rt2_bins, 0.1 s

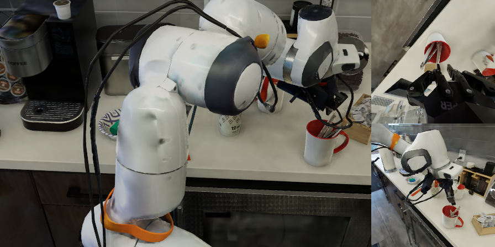R 564 -386 173, 27 -25 -93, 68 73 0, 26. Camera -465 -130 901, 78 10 -62, 11 -99 -2

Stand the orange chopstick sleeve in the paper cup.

0 128 128 128 128 128 128 181
